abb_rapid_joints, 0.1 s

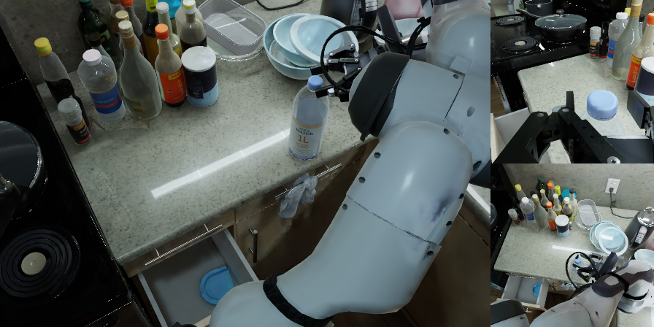R joints -34 52 7 -77 51 78 45, 608 -74 250, -9 95 -29, 100 9 -2, 59. Camera -118 73 1030, 55 0 -83, 1 -100 0
MoveAbsJ [-33.7,51.7,7.1,-76.5,50.6,78.0,45.4], vmax, fine, tool0;
g_MoveTo 58.9;

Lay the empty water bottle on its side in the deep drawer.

MoveAbsJ [-33.4,50.6,7.1,-77.8,50.5,79.2,44.6], vmax, fine, tool0;
g_MoveTo 17.2;
